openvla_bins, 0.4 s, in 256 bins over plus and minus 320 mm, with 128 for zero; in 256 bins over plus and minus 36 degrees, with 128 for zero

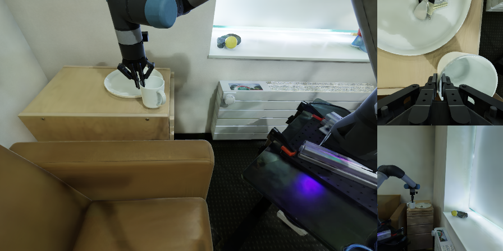R -180 -156 677, 1 71 71, 100 -4 2, 6. Camera 516, 5 -70 -71

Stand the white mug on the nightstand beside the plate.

128 129 130 128 128 128 0
